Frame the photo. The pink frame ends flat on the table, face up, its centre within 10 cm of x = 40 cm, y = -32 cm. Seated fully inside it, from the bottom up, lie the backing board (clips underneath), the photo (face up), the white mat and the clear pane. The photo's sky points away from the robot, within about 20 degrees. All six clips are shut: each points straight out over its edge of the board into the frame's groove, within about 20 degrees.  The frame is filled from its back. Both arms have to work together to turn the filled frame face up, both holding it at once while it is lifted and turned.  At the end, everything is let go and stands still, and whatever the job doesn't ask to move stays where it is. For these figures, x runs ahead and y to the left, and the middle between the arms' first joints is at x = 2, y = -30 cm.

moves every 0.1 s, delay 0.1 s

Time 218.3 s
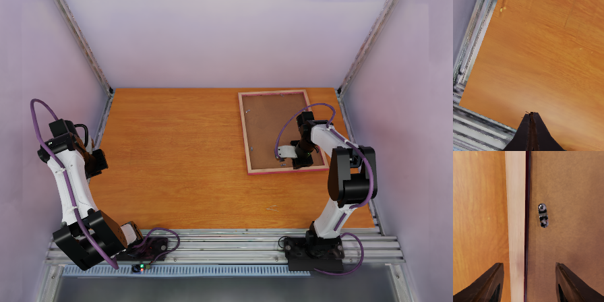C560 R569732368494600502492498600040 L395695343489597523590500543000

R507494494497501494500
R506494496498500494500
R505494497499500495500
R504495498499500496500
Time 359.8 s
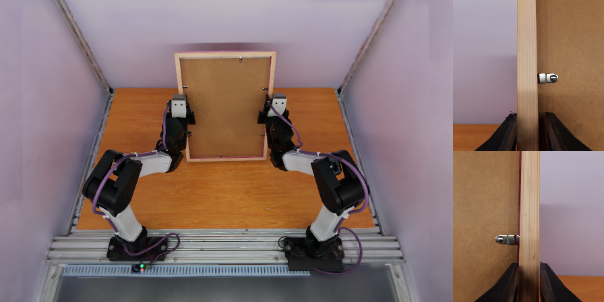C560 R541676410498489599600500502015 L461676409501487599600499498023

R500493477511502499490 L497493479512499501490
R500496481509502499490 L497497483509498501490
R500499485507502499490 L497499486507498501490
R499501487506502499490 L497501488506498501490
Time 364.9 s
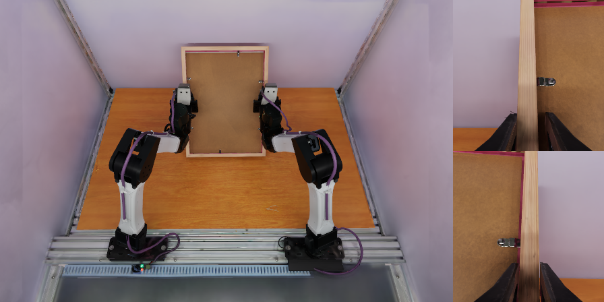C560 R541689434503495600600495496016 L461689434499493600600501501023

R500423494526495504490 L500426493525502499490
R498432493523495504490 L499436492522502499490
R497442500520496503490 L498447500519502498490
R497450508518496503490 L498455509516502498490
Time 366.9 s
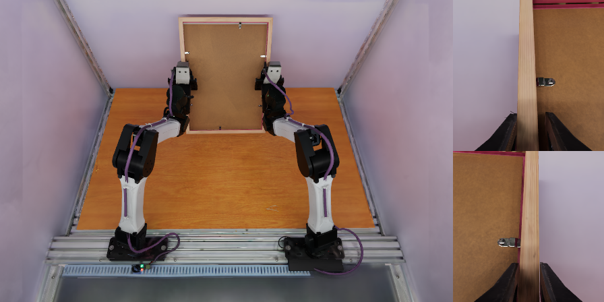C560 R541671446501478598600497498015 L461669445500474597600502501023

R498493498506498502490 L500499500504501497490
R499486496507498503490 L501492498505501497490
R498482495507498503490 L500488497505501498490
R499484495506498503490 L500489497504501498490
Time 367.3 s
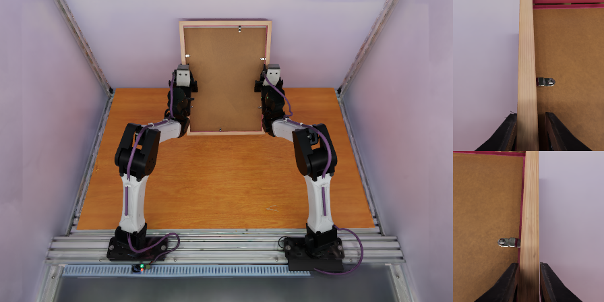C560 R541673447501477597600497499015 L461672446500474597600502500023

R499489496504499502490 L500493498
R499492497503500502490 L501496499
R500495498 L501498499
R500496499
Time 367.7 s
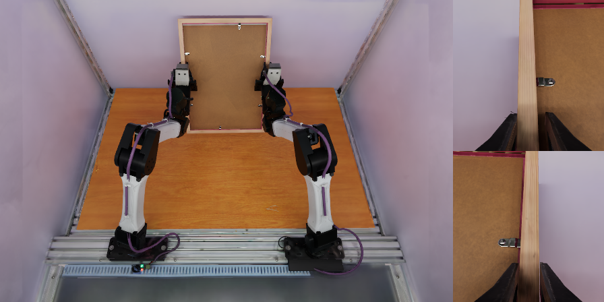C560 R541671446500473596600498500015 L461670446501471596600501500023

R500497499
R500498499
R500498499
R500498496499500501490 L501501497
R501500494 L501502495498500499490
R502502486497500501490 L501504487496500499490
R502505479495501501490 L500507480494500499490
R503508468491501501490 L498510469491499499490
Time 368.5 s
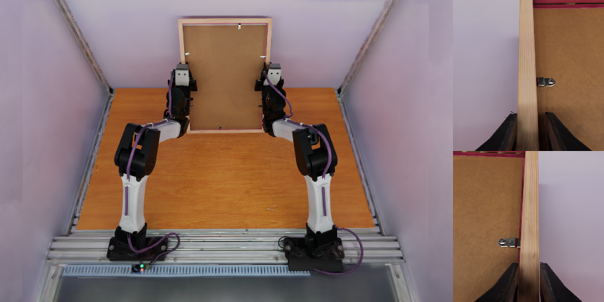C560 R541672445499474597600498500015 L461671445501472596600500499022

R502505461491501501490 L498505461490499500490
R503504457489501501490 L498504457489498500490
R503508457488502501490 L498507456488498501490
R503517458486502501490 L498516457486498501490
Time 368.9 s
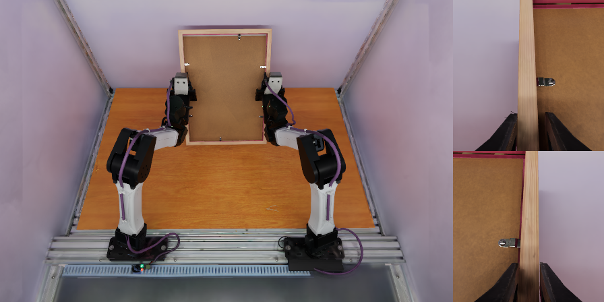C560 R541674435499482598600498501015 L461674435501480598600499498022

R503527459484502500490 L497525458484498501490
R503535461482502500490 L498533460482498501490
R504538462481503500490 L498536461481498501490
R503538463481503500490 L498538462481498501490
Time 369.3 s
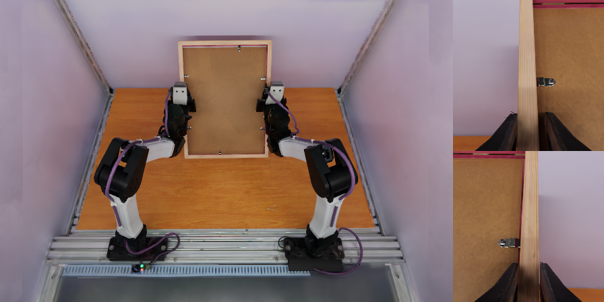C560 R541677423498493600600499502015 L461678423501491600600499498022

R503539463480503500490 L497538463481498501490
R504541465480503499490 L497540464481498501490
R504542467480503499490 L498541466481498501490
R504536474484503500490 L497535474484498502490
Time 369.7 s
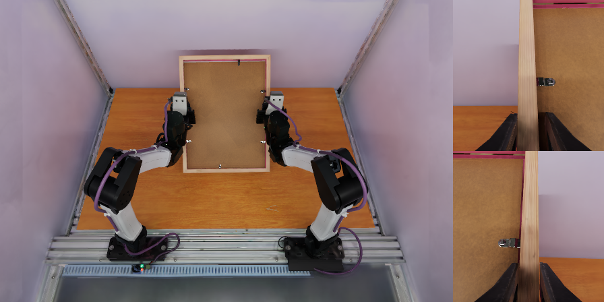C560 R540684414498507600600499502015 L461685414502506600600499498022

R504535477485503500490 L497534476485498502490
R504533479486503500490 L497531478487498502490
R504532478487503499490 L497531477487498502490
R505528480489503499490 L498527480489498502490
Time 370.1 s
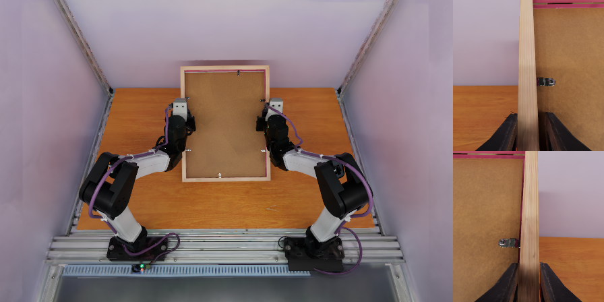C560 R540691409498517598600499502015 L461691409502516599600499499022

R505525482490503499490 L498524482490499502490
R505523484491503499490 L498522483491498502490
R504522484491502499490 L497522482491498502490
R504522484491502499490 L497521482492498502490
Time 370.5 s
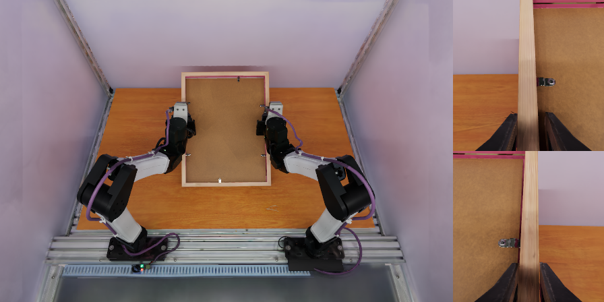C560 R541694407499523597600500501015 L461695407502522598600499498022

R504520485492502499490 L497520484493498502490
R504519485492502499490 L497519484493498502490
R504519485492503499490 L497518485493499502490
R504518486493503499490 L496516486494499502490
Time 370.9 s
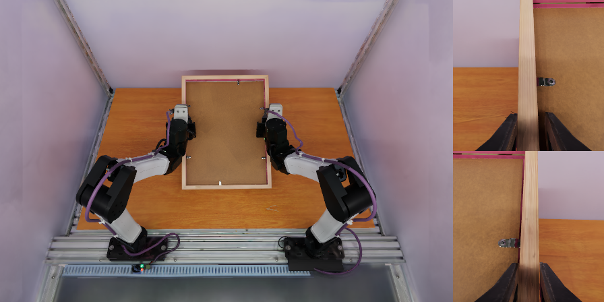C560 R541696405499526596600499502015 L461697405502525597600498499022

R504516488494503499490 L496514487495498502490
R504515489495503499490 L497513488495498502490
R504514489495503499490 L497513489496498502490
R504514489495503499490 L497512489496499502490
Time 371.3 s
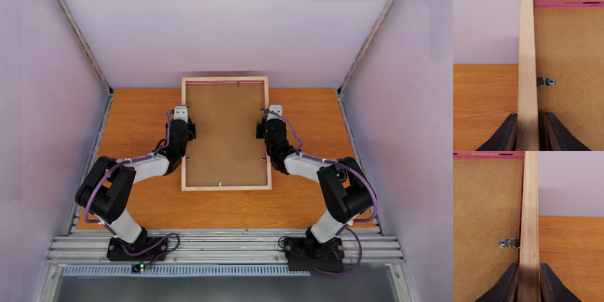C560 R540697404499528596600499502015 L461698404502527596600498499022

R504513489495503499490 L497512489496499502490
R505512491496502499490 L497510490497499502490
R505508494497502499490 L498507494498499502490
R504505498 L498503497
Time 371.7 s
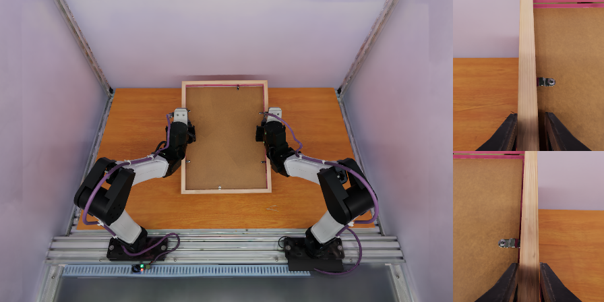C560 R540699402499531595600500501015 L461700402502530595600498499022

R504502500 L498501499
R503501500 L497500500
R503501501 L497500500
R503500501 L498499500
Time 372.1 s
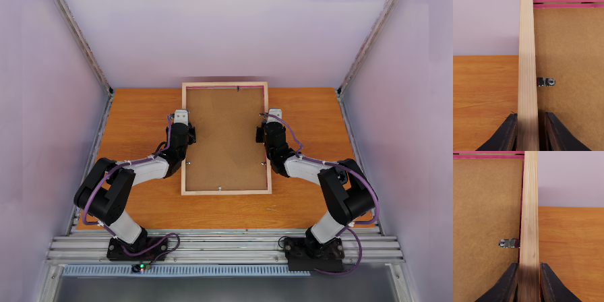C560 R540700401499532595600500501015 L461701401501530595600499499022

R503500501 L498499501
R503500501 L498499501
R503500501 L498499501
R503500501 L498499501
R503500501 L498499501
L498499501
R501503499 L498502499499499501490
R501506498498501499490 L498505498
R501514494496501499490 L498513494496499501490
R502523491493501499490 L498522491493499501490
R503533486490501499490 L499532486490499501490
R504541483488501499490 L499540483488499501490
R504546481487501499490 L499546481486499500490
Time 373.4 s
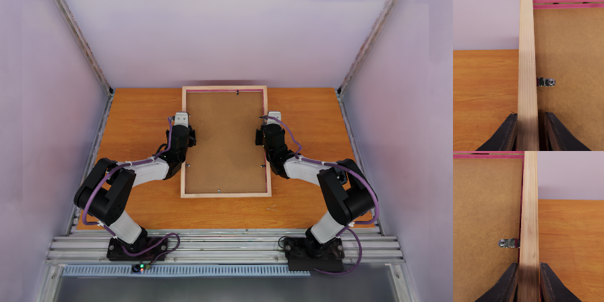C560 R540704399499536593600500501015 L460705399501534594600500499022

R503549481486501499490 L498549481485499500490
R503551481485501498490 L498551481484499500490
R503553481484501498490 L498555481483499500490
R503557480483501498490 L499559480481499500490
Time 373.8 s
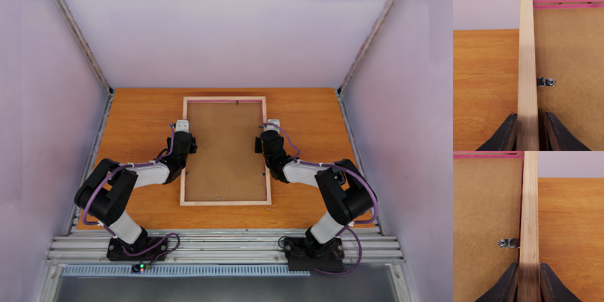C560 R540713394499544590600501501015 L460713394501542591600500499022

R504557479482501498490 L499559480481499500490
R504549482485500498490 L499550482484499500490
R504544485487500498490 L499545484486499500490
R504540487488500498490 L498541486487499500490
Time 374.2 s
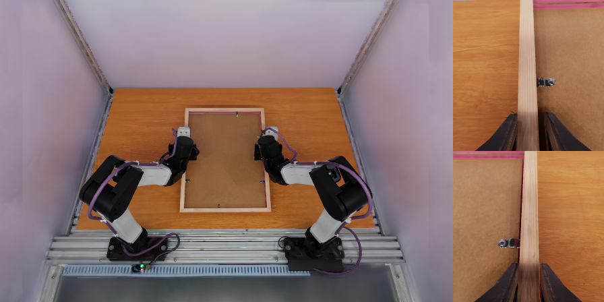C560 R540722390499553585600501501015 L460723391501551586600500499022

R504539487488500498490 L498541487487499500490
R504538487489500498490 L498539487488499500490
R504532488490500498490 L499533488489499500490
R504531489491500498490 L498532489490499500490
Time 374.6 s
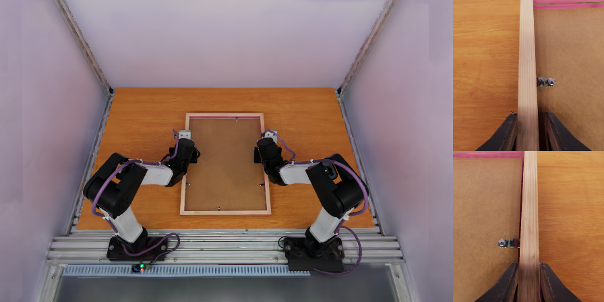C560 R540728389499557582600501501015 L460728389501555583600500499022

R504530490491500498490 L498531489490499500490
R504530490491500498490 L498532489490499500490
R504531490491500498490 L498532490490499500490
R505530491492500498490 L498531490491499500490
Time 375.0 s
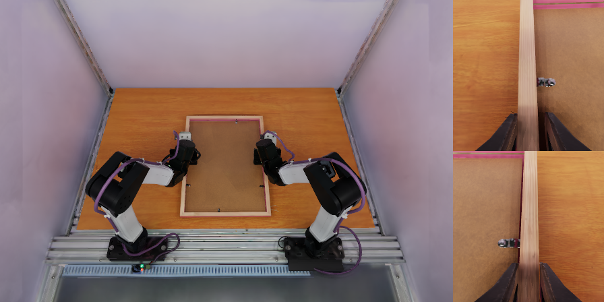C560 R540730388499559580600501501015 L460730389501557582600500499022

R505528491492500498490 L498529491491499500490
R505525491493500498490 L498527491492499500490
R505522492494500498490 L498523492493499500490
R505521493494500498490 L498522492493499500490
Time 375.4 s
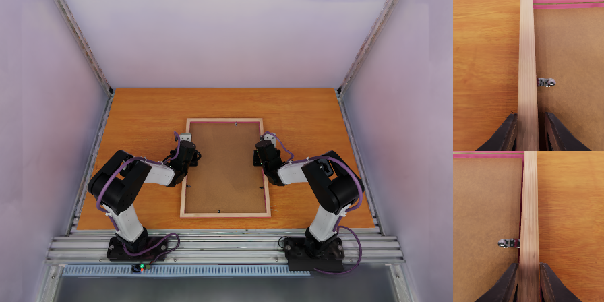C560 R540732388499561579600501501015 L460733388500559581600500499022

R505520493494500498490 L498522492493499500490
R505520493494500498490 L498522492493499500490
R505518493495500498490 L498519493494499500490
R504512495497500498490 L498513494496499500490
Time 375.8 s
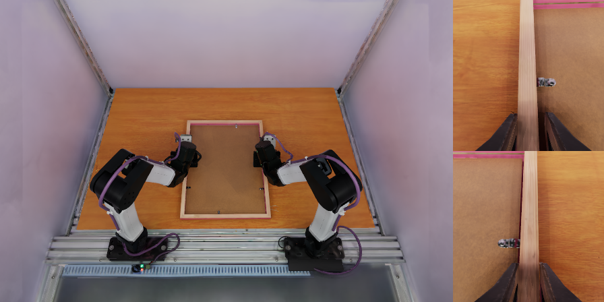C560 R540735387499563577600501500015 L460736387501561579600500499022

R504506497 L497507496
R503502499 L497503498
R503501500 L497502499
R503501500 L498501499
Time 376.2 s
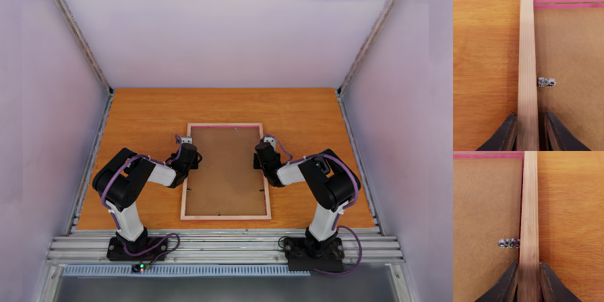C560 R540737386499565576600501501015 L461738386501563578600500499022

R503501500 L498501499
R503501500 L498501499
R502501500 L499501499
R502501500 L499501499
R502501500
R502501500
R502500500
R502500500
R502500500
R502499500500500499524 L499499500500500500517
R502497500500500499524 L499497500500500500517
R502487502498501499521 L499486502498500501516
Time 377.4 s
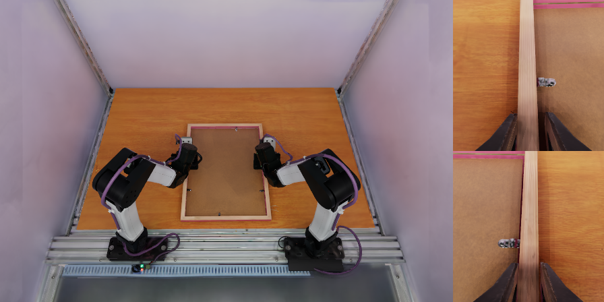C560 R541737386500565576600499501026 L460738386500564577600501500030

R495476502496500503500 L502476503496500498500
R492476506489500504500 L503475508489500497500
R491476511484501505500 L503477513485499495500
R490483515479501506500 L504485517480499494500
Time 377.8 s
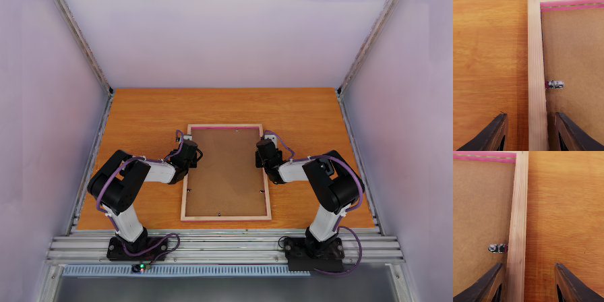C560 R543734388504568573600494501037 L459735387496568573600506500038

R487494510473500507500 L506493514476500493500
R485507502468498507500 L508502510472501492500
R485516497464498506500 L507511506469501493500
R485518493463499506500 L507514503467501493500
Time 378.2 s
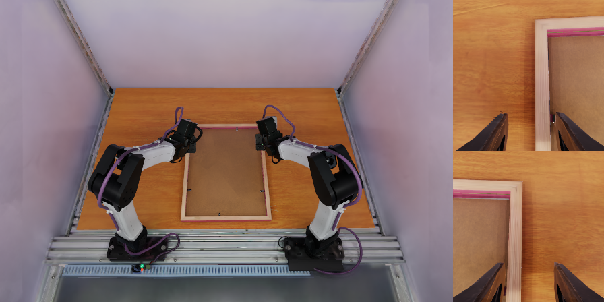C560 R544728398506578562600493499037 L458729395494579561600507502038

R485513493464500507500 L507511502468500492500
R484509493464500507500 L508508502469500492500
R485507490465501507500 L507506501470499492500
R486506485471501507500 L508505496476499493500
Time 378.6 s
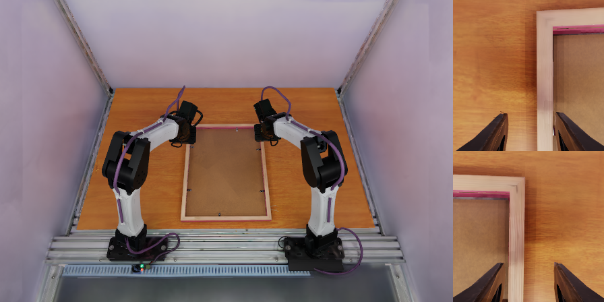C560 R543731404506592540600493501037 L457731400494592538600507501038

R487506480473501507500 L507505493478499493500
R486504478475501506500 L507504491480499493500
R485500485477502507500 L508501497481498493500
R485499485482502507500 L508501498485498492500
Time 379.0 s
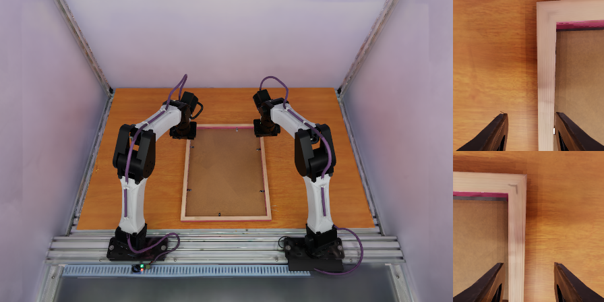C560 R543732406506597522600494502037 L457732402493598520600507499038

R487499483481502506500 L507501497485497493500
R487498483480503506500 L507501495484497493500
R485496489480503506500 L508499500485497493500
R486498484483504506500 L508500497488497493500
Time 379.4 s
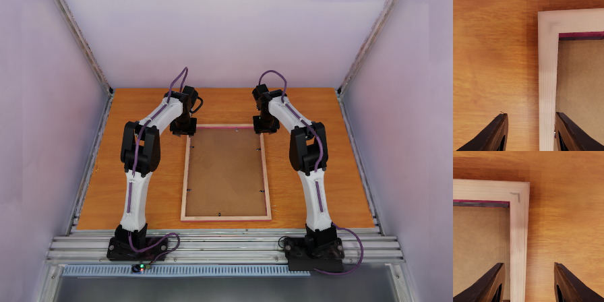C560 R542733409505599512600494504037 L457733404493599510600507499038

R488498477485504505500 L507500491490497493500
R488497473487504505500 L507499489492496493500
R486494478491504506500 L509498494495496493500
R484494484493504507500 L510498498497496493500
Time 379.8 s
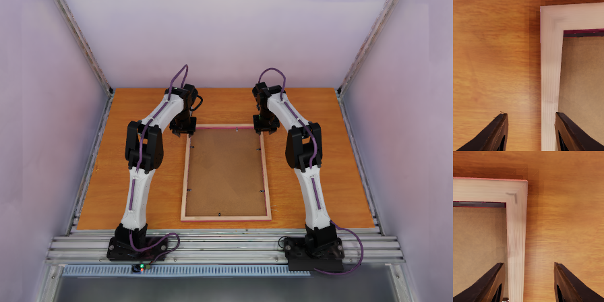C560 R543734408506600503600494504037 L456733403493600502600507498038

R484495486494504507500 L510500499498496493500
R485494488495503506500 L508501499498496493500
R488496490496503504500 L506500499499497495500
R491498493497503503500 L504500500499497496500
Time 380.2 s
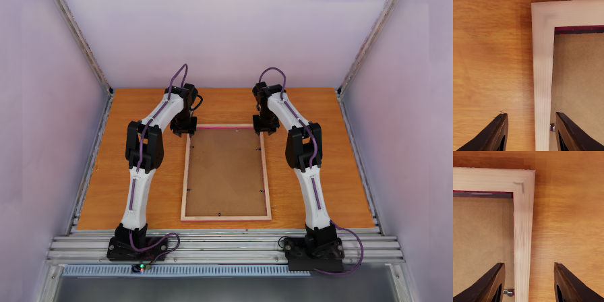C560 R541732406503600500600497503037 L458733403497600500600503499038

R494500495 L503500500
R496500498 L502500501
R498501500
hold
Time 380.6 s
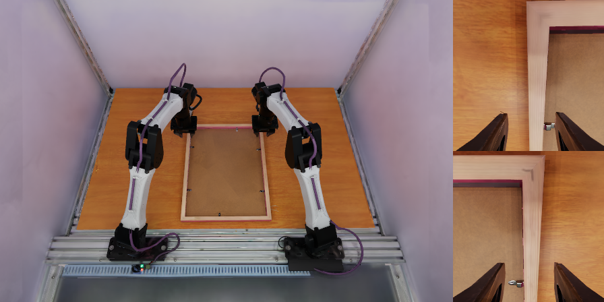C560 R540732404500600498600500500037 L459733403500600499600500501038

R501501502
R501501502
R501501502
R501501501
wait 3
R501507500500499500494 L500505500501501501494
R502511499500499500494 L501509499500501501494
R503514499 L502512499
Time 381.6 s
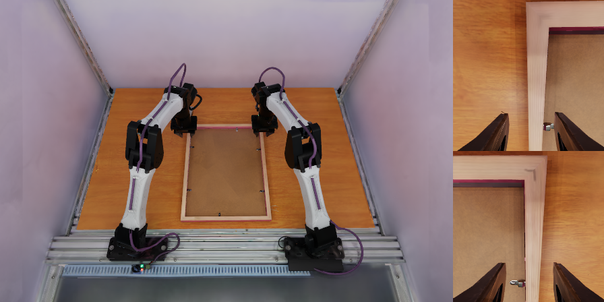C560 R539732404500600498600500500034 L459733403500600500600500501035

R503515497 L502514499
R502512499 L502517498
R502511499 L503517498
R502508499 L503514498
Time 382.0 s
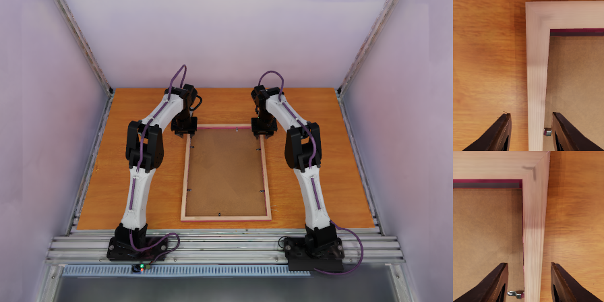C560 R539736404500600497600500500033 L459735403500600499600500501033

R502508499 L503513499
R502508499 L503513499
R503506499 L502513499
R503505498 L502511499
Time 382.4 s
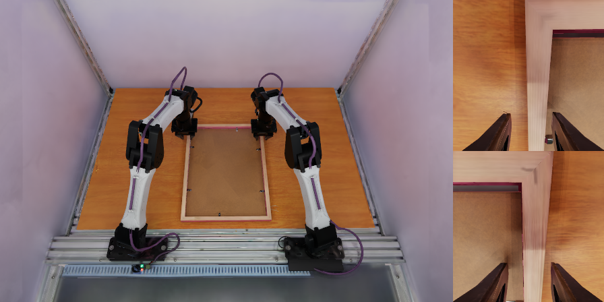C560 R539738404500600497600500500033 L459737403500600499600500501033

R503502498 L502509499
R503501498 L502508499
R503500498 L502507498
R503500498 L501506498
